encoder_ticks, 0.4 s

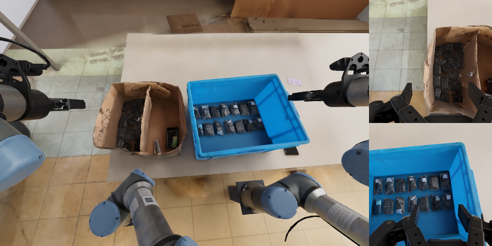R joints -73 -54 -113 -75 82 15, 377 -414 412, 49 -1 -87, -2 -100 0, 64. L joints -44 -53 -110 -85 70 41, 372 415 425, 49 2 -87, 0 -100 -3, 88. Camera 117 64 831, 39 -7 -92, -7 -100 4
1213,1434,764,1192,2977,2221,64,1545,1449,796,1086,2847,2519,88

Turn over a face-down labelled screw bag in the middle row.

1207,1336,705,1221,3024,2210,63,1545,1449,796,1086,2847,2519,88
